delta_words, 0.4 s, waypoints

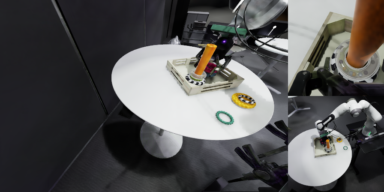R 305 278 455, -57 71 -42, -56 4 83, 87. Camera 350, 1 72 69, 100 -1 0

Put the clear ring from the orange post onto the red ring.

R right 2 down 22 away 8 tipaway 2 ccw 1 tipleft 1 open 1
